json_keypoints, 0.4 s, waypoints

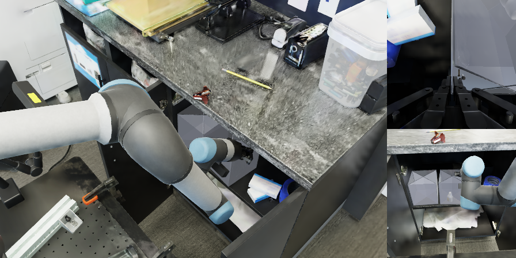R 835 62 156, 79 -1 -62, 2 100 0, 3. Camera 156 -459 1179, 43 52 -74, 78 -63 0
{"arm": {"points": [740.9, 63.3, 229.8, 835.0, 50.4, 155.6, 835.4, 73.7, 155.7]}}

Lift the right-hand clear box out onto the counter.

{"arm": {"points": [738.3, 61.9, 239.6, 832.3, 50.7, 165.1, 832.6, 70.8, 165.2]}}
